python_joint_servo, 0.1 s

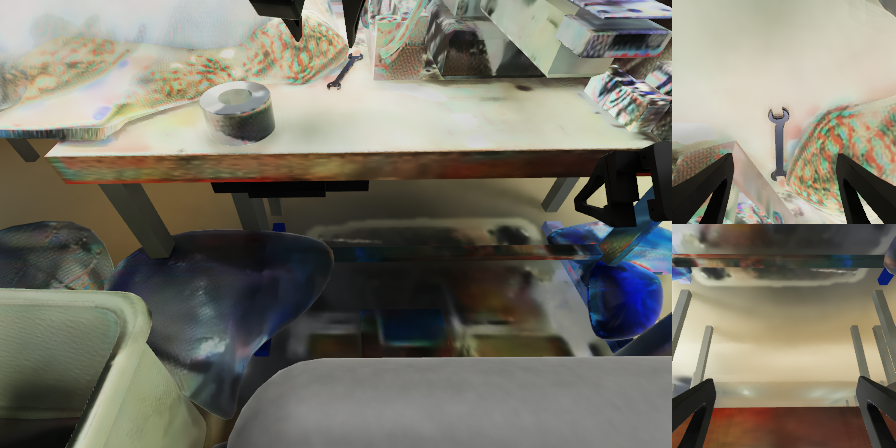R joints 48 77 110 -142 21 -68 -90, 318 -245 -38, 57 1 -82, -2 100 0, 89. L joints -100 34 -63 -69 -8 -80 -76, 496 78 75, 22 -6 -97, 32 95 1, 65. Torso joints 240. Base. Camera 60 64 214, 68 1 -74, 0 -100 -2
right.servo_j([0.833, 1.341, 1.927, -2.484, 0.364, -1.187, -1.569])
right.gripper.move(0.089)
left.servo_j([-1.745, 0.596, -1.107, -1.203, -0.136, -1.400, -1.320])
left.gripper.move(0.065)
torso.move(0.240)
base.move(0.000, 0.000, 0.000)

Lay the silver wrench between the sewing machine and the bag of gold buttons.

left.servo_j([-1.745, 0.596, -1.107, -1.211, -0.136, -1.396, -1.317])
left.gripper.move(0.066)
